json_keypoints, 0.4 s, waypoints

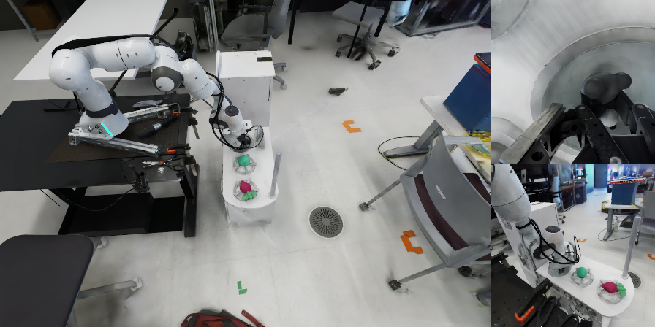R 618 142 -10, 12 18 -98, -81 59 0, 33. Camera 621 -861 1137, 1 60 -80, 100 -3 -1
{"arm": {"points": [602.8, 120.0, 107.2, 639.3, 126.1, -10.0, 596.1, 157.2, -9.8]}}

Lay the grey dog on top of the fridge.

{"arm": {"points": [589.7, 108.6, 294.6, 610.7, 125.8, 177.3, 594.2, 137.1, 177.7]}}
